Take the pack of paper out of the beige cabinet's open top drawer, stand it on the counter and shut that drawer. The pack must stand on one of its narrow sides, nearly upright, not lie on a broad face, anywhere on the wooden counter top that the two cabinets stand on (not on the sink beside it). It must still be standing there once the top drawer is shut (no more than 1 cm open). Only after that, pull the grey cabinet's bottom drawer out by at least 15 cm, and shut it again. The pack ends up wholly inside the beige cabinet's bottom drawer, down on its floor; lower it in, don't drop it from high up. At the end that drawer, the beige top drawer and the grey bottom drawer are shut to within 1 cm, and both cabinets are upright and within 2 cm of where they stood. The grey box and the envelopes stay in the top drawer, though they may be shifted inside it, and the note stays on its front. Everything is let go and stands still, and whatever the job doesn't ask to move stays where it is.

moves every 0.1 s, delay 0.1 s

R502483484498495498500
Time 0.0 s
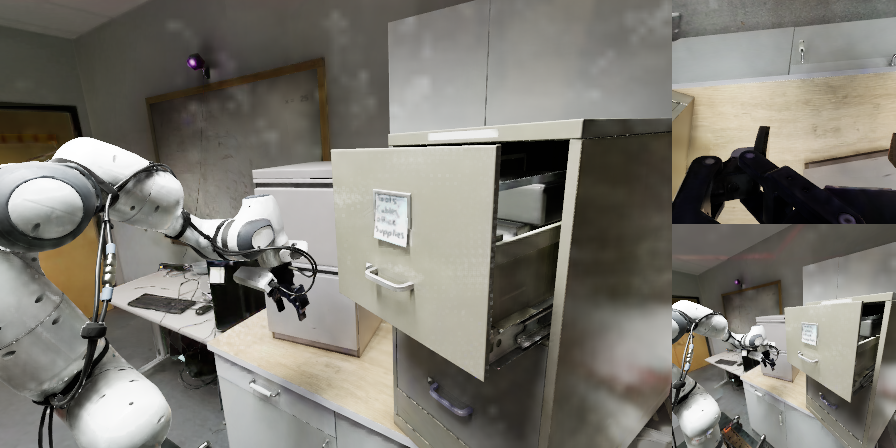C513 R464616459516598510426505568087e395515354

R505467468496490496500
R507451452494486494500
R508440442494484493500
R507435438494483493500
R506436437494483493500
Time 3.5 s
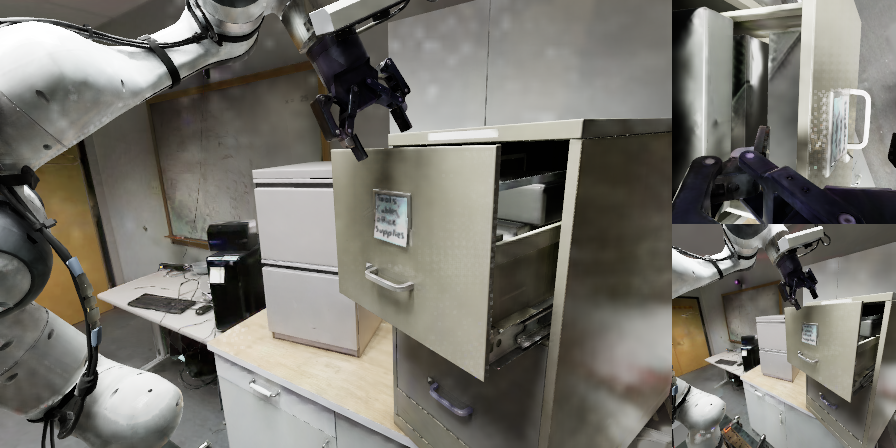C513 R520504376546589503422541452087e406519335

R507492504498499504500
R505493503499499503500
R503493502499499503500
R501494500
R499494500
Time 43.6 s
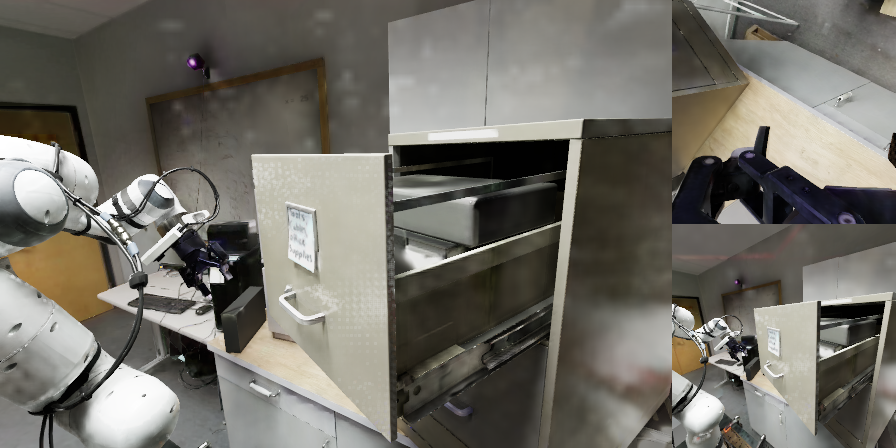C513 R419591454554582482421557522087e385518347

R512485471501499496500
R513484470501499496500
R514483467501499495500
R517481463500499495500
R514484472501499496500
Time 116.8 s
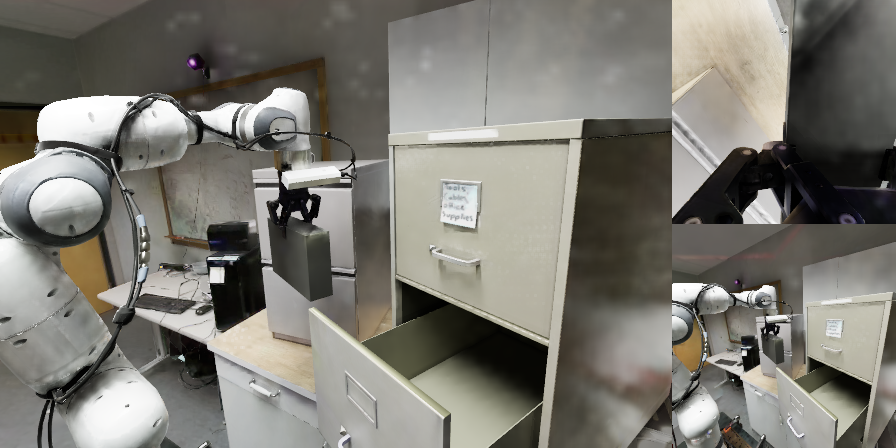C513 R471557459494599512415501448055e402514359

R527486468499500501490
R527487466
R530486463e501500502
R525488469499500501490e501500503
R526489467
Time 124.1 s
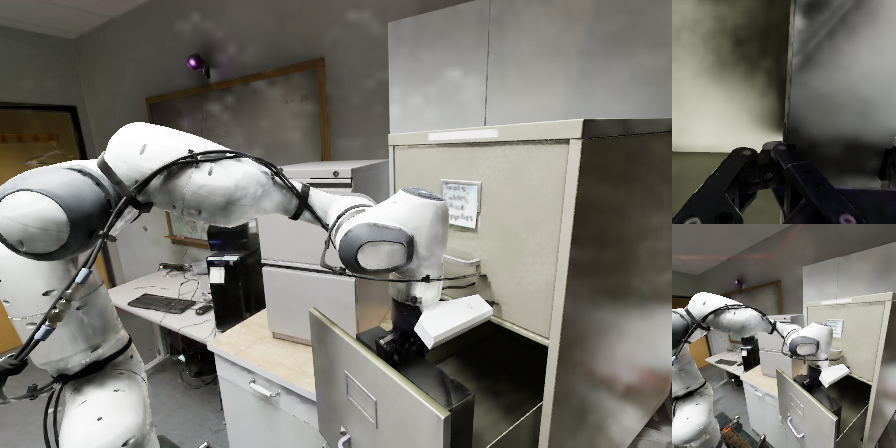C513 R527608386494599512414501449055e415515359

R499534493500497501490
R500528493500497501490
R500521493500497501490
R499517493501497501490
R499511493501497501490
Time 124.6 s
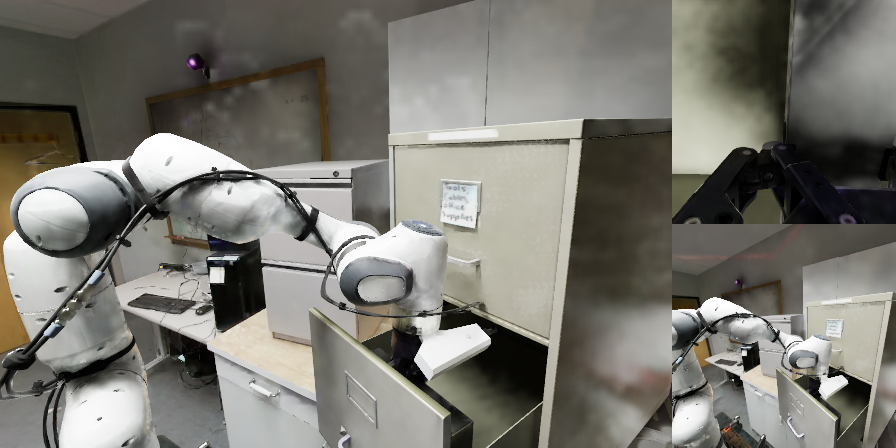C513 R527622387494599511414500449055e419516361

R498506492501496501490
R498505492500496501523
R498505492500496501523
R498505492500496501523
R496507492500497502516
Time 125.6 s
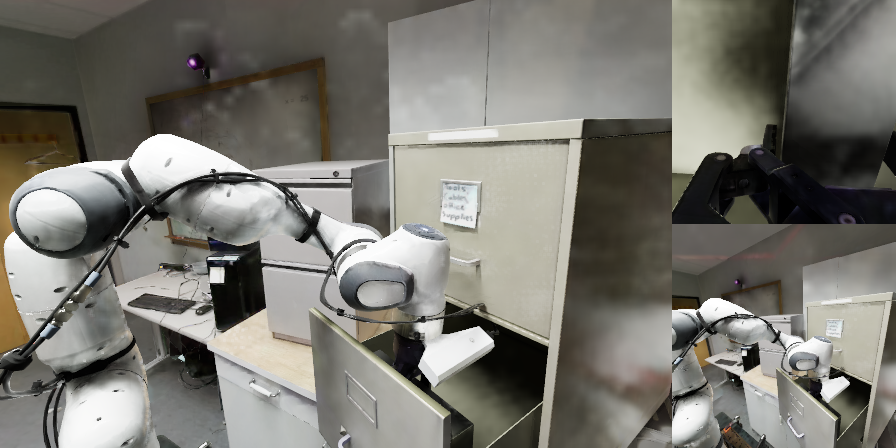C513 R528623385494599512416502446078e419516361

R497503500
hold
R499497500
R499478500499500500500
R499459500498500499500
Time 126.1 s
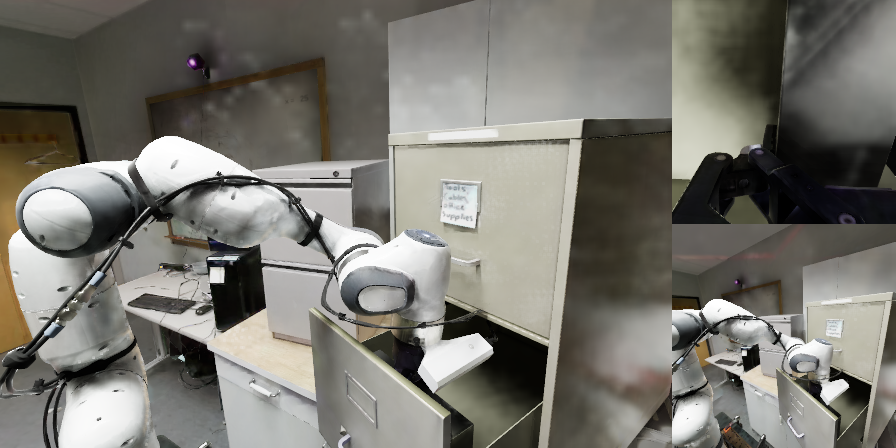C513 R527625385493599512416500446078e420516362

R500441500497500498506
R500431499496501497506
R499428499496501497509
R499430499495502498500
R499451498495502498500
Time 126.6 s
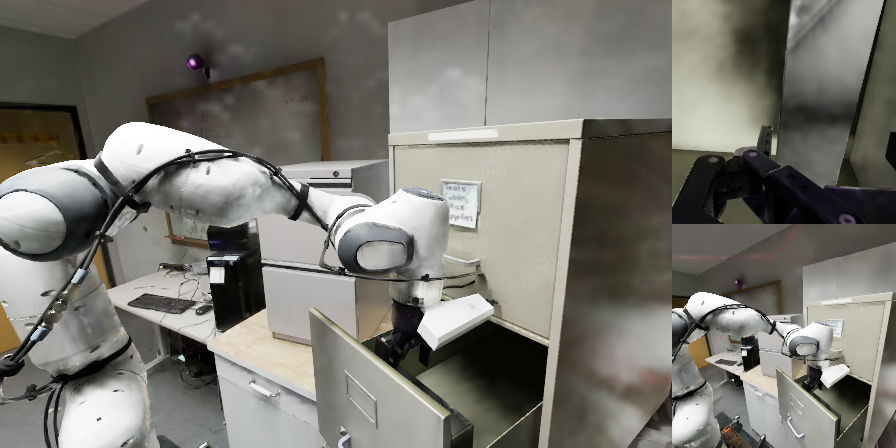C513 R527605385494599512417502445086e415515358

R501472498495502499500
R501489498495502500500
R501498498496502500500
R502499499496502500500
R502499499496502500500
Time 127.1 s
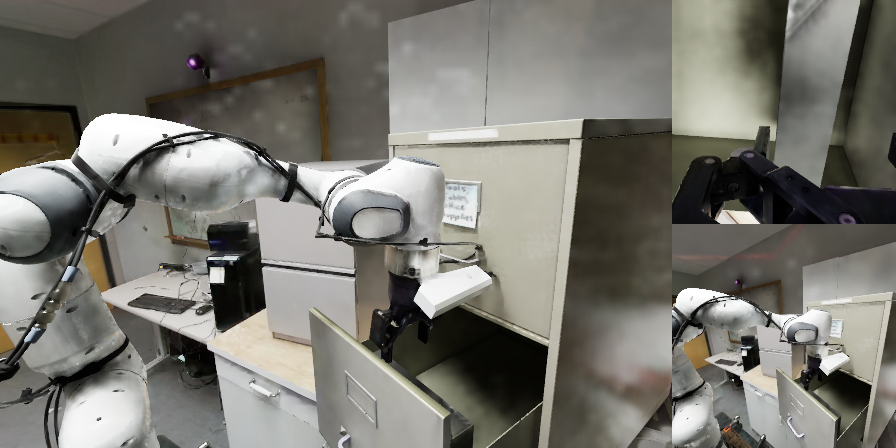C513 R526596385495599511417502444087e412515357

R502499500496502500500
R502498500
R503498500
R502499500
hold
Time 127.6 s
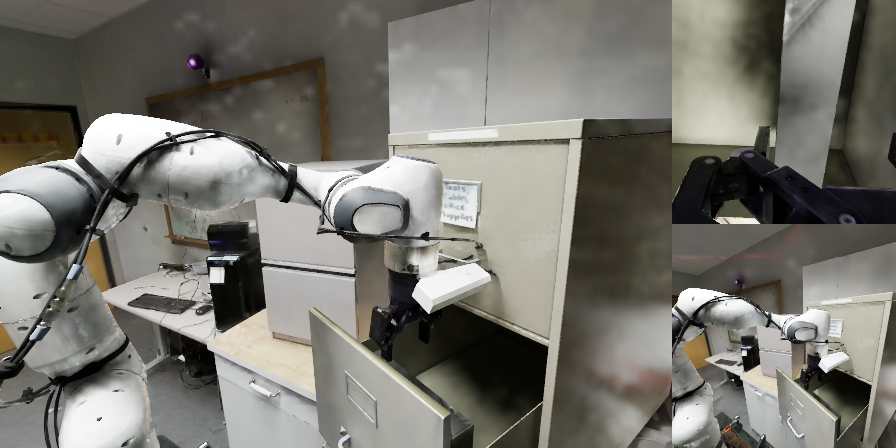C513 R526596385495600507416500446087e412515357

hold
hold
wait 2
R498476498501500498500
R497452497502500496500
R490437492503499493500
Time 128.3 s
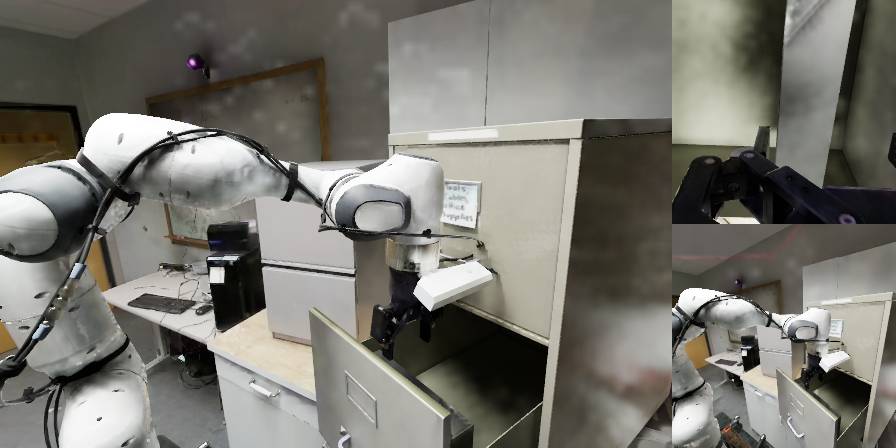C513 R527594384496600507416500446087e411515357

R482432488504498491500
R471450480505497489500
R463470475506495489500
R459487472506494489500
R455500471506492489500
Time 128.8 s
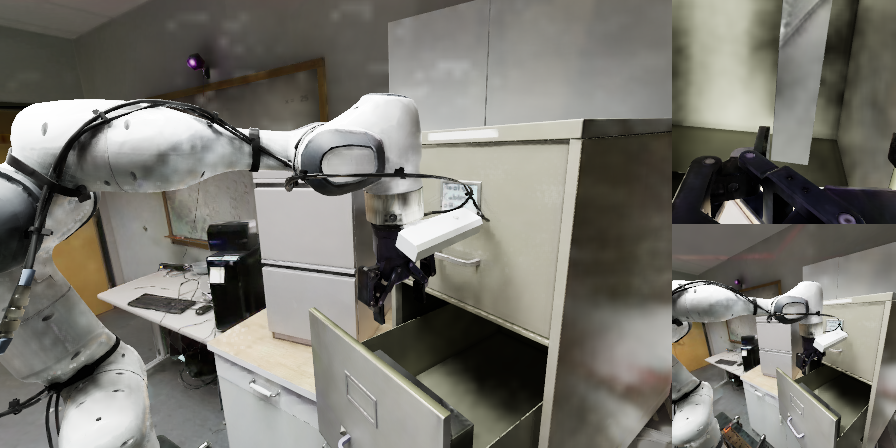C513 R522573378506599510417510445087e400515350

R456506471506492488500
R457509472506491486500
R467510480506492488500
R468516481508491486500
R470522481509490485500
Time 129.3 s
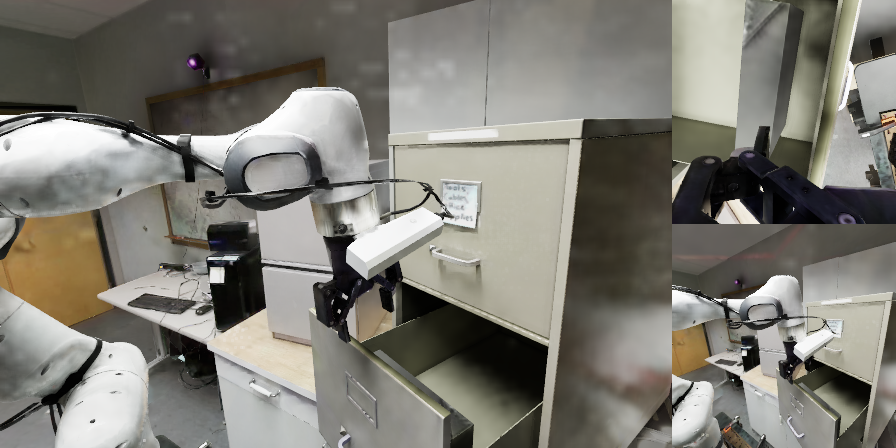C513 R509572367513598514421519442087e382520340

R473525482509490485500
R476534486511490484500
R480541491513489483500
R484544496513489483500e453548468
R486547499514489483500e457550469
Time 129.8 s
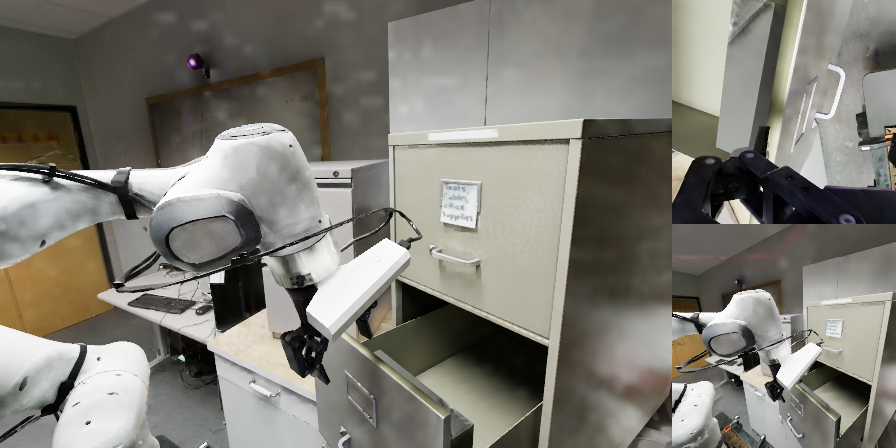C513 R501579358524594525429534438087e365531332

R488548502514489482500
R489547504514489482500
R497540510512491485500
R505532517509492487500
R511520520506494490500
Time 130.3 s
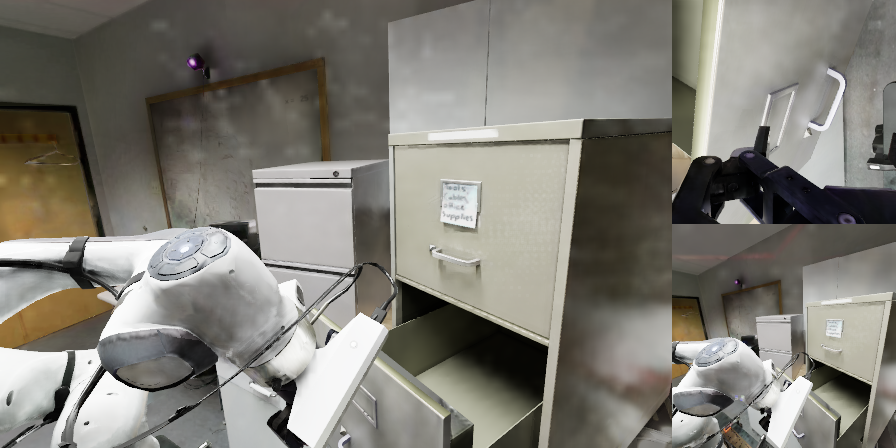C513 R497598353534584542442554438087e355544323

R514512521503496492500
R514506520502496494500
R514504517501497495500
R514504515501498496500
R515504513502498497500
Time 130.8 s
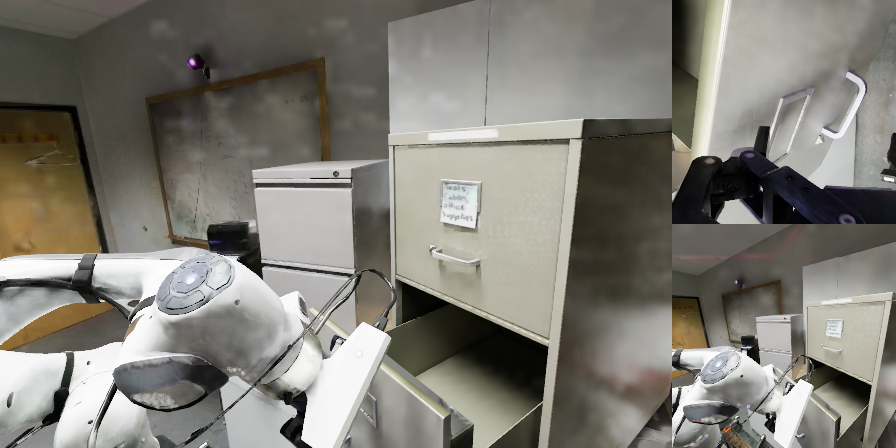C513 R500601358537581545447558438087e356544320

R517504514502499497500e518494489
R520502515502499497500
R530501523503501496500
R541501530503504495500
R550501537504508494500
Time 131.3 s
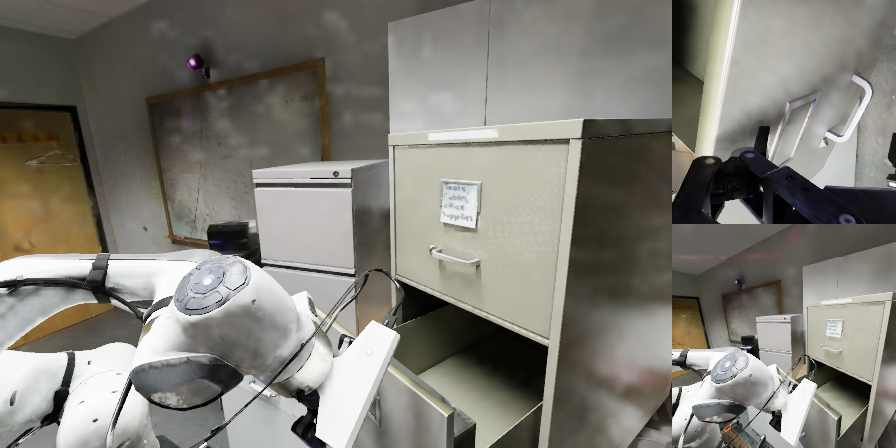C513 R503601360537581546448558438087e360543319

R555502540505512493500
R557502541505514492500
R546502534505512493500
R544502532505513493500
R543501531505515492500
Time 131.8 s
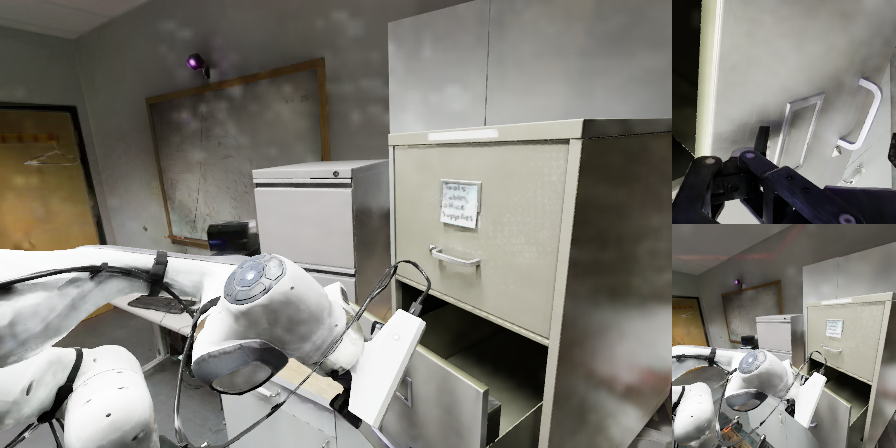C513 R519602371547577543445564447087e375533319

R545501533506516492500
R548501536506517491500
R550501536506518491500
R551501536505518491500
R540501528503514493500
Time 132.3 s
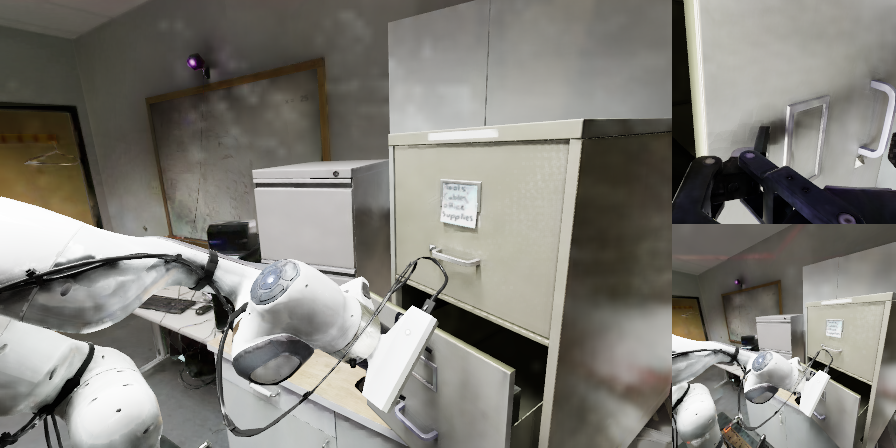C513 R533603381561569539442572463087e390524327

R541500527502513494500
R540500526502513494500
R539500526503513494500
R535500522502511494500
R532499519501508495500
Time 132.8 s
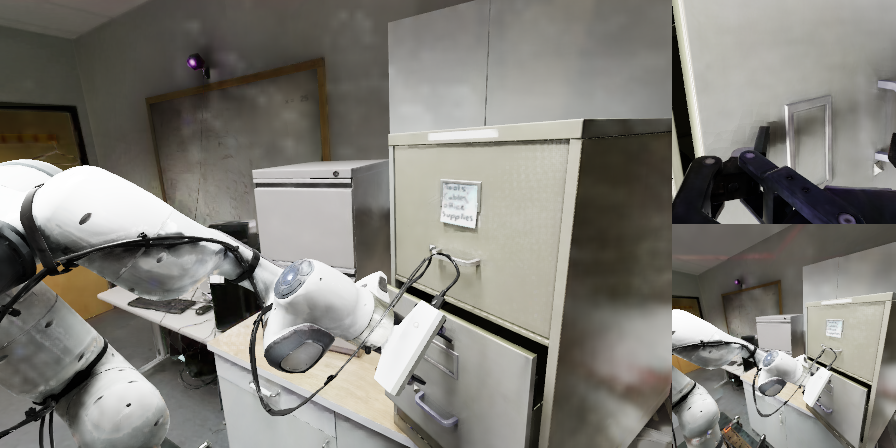C513 R544603389570564532441577475087e405518339

R528499516500505496500
R524499514500503497500
R518499509500503498500
R515498508500502498500
R514498507500502498500
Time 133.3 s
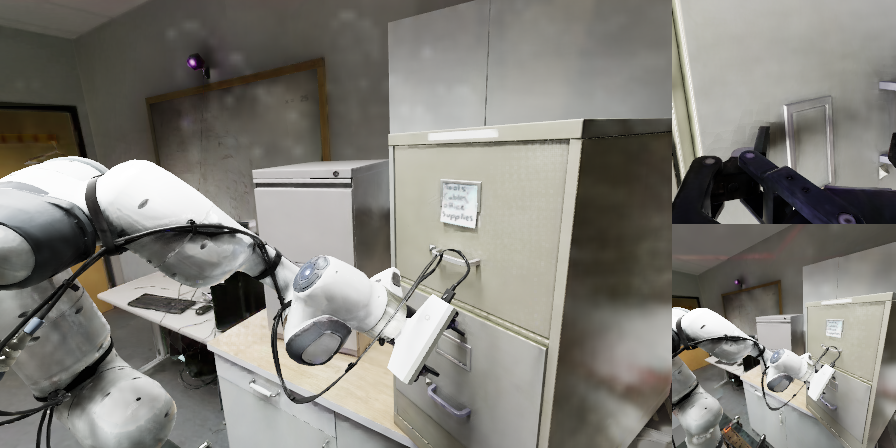C513 R552603394572563529441578477087e413516347

R514498507501502498500
R514498507501502498500
R500500500500500500500
hold
R496500498
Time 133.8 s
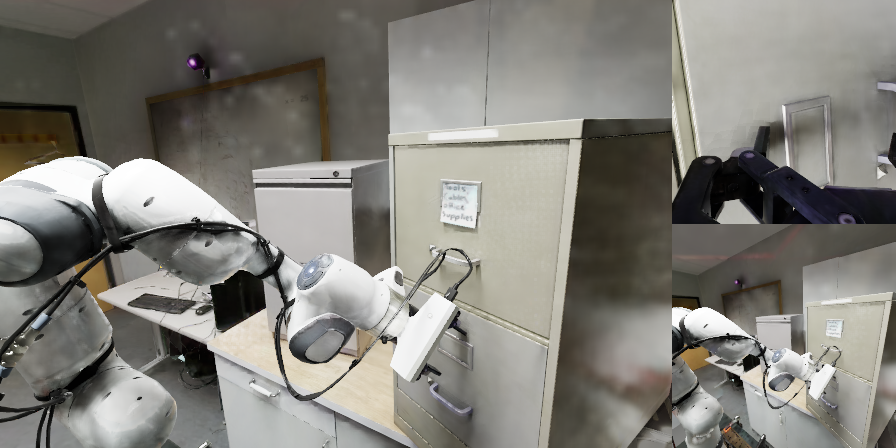C513 R552603395572563529441577476087e414516348

R497501498
R497501498
R480489487
R463477476
R446466466
R434458461
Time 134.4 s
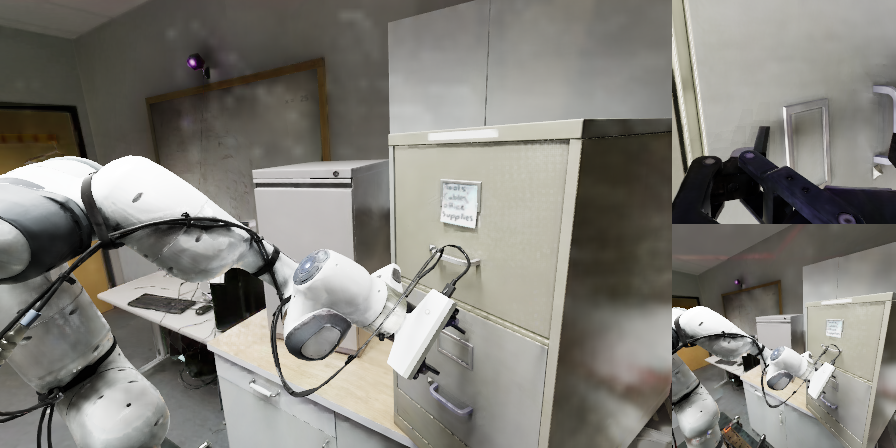C513 R551602393572564527441577476087e411516349

R443465471502499499500
R455478484502498498500
R469492495502498498500
R480502500
R487506500
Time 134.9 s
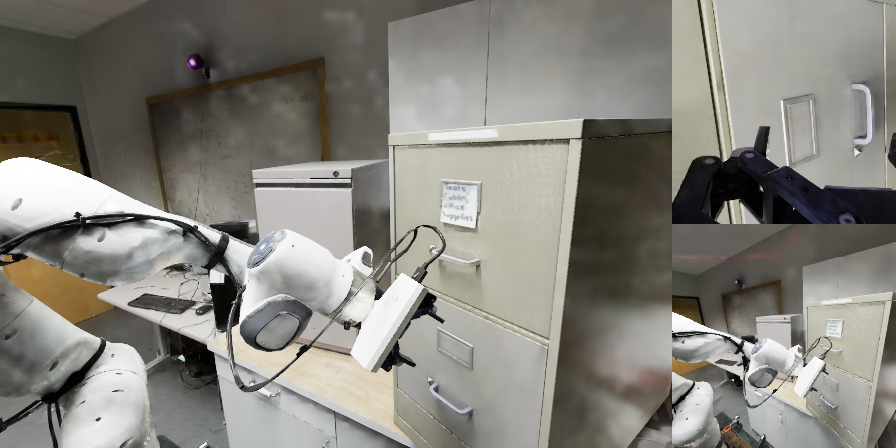C513 R537590383572563528441578478087e387519341

R490505499
R492502499
R494499498
R497497498
R499497498
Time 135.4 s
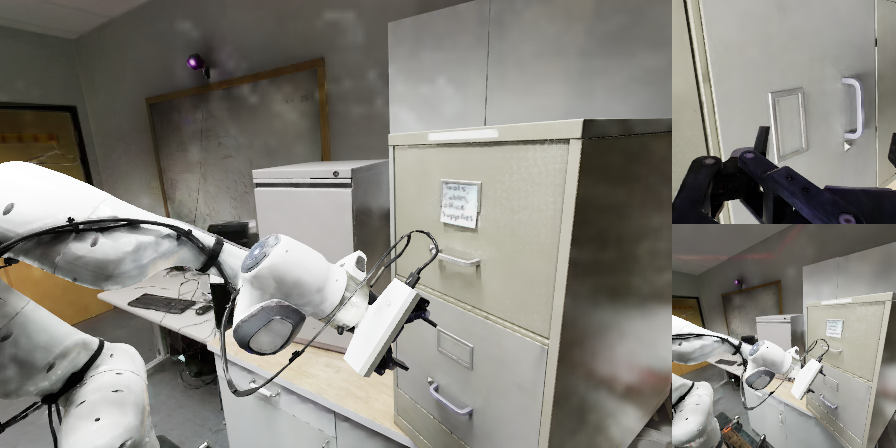C513 R535592384572564529441577477087e385519340

R500498499
hold
R502501500
R502501500
R502501500
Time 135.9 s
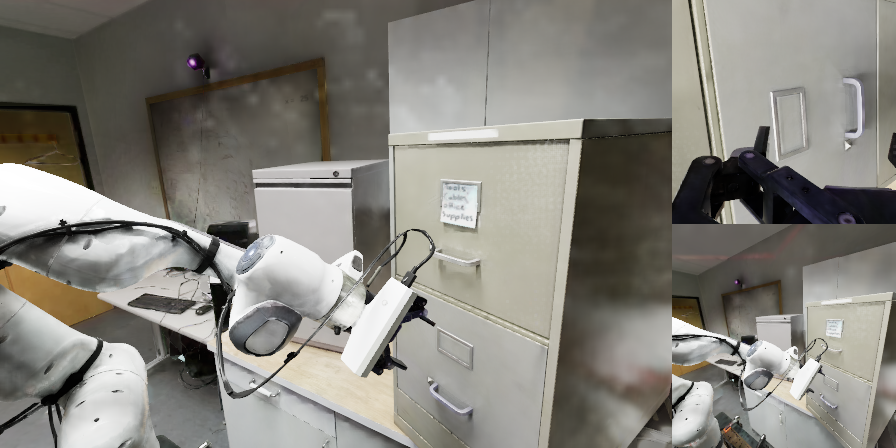C513 R534591383572563529442578477087e384520339

R502501500
R502501500
R502501500
R502501500
R502501500
R502501500
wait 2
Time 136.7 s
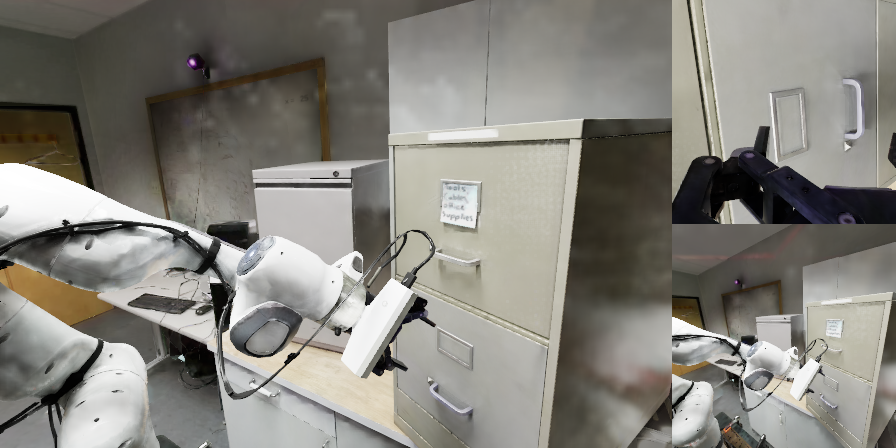C513 R534591383572563529442578477087e385520340

hold
R501498500
R501498500
R501498500
hold
hold
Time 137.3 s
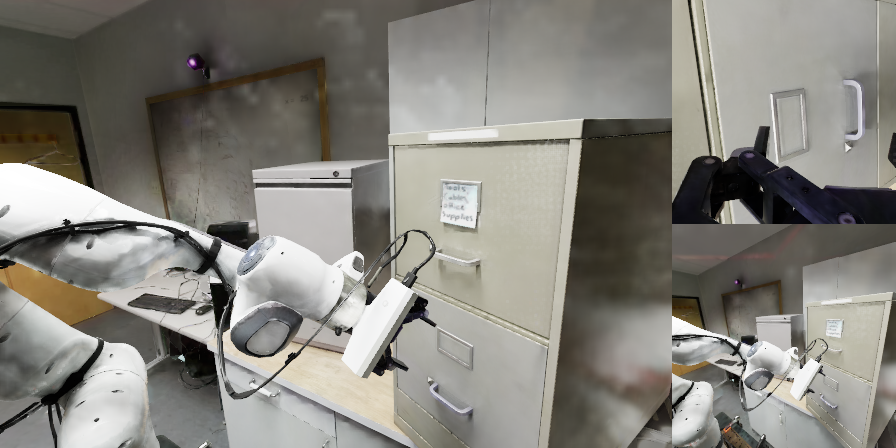C513 R534591383572563529442578477087e385520340

done
